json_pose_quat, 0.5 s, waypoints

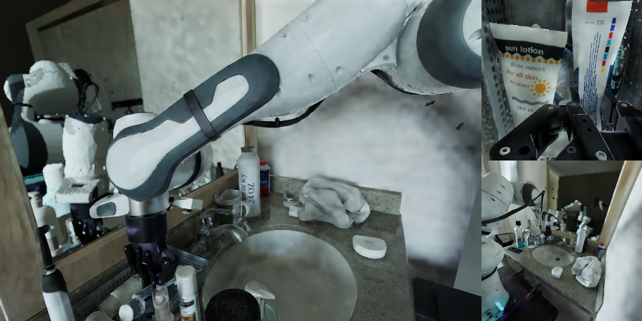R 654 236 48, -9 12 -99, -100 -5 8, 29. Camera 288 454 414, 54 -80 -26, -84 -55 -4
{"arm": {"position": [0.654, 0.236, 0.048], "rotation": [0.012, -0.722, 0.687, 0.073], "gripper": 0.029}}

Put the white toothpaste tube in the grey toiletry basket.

{"arm": {"position": [0.656, 0.241, 0.046], "rotation": [0.024, -0.726, 0.684, 0.065], "gripper": 0.000}}
